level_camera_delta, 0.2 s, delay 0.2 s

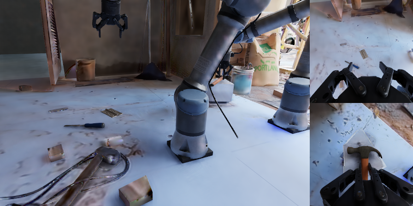R 450 272 1226, 0 100 0, 83 0 -55, 23. L -207 10 907, -20 88 43, 93 3 36, 87. Camera 447, 0 35 94, 100 0 0

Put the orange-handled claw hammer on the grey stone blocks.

R500504500500500500477
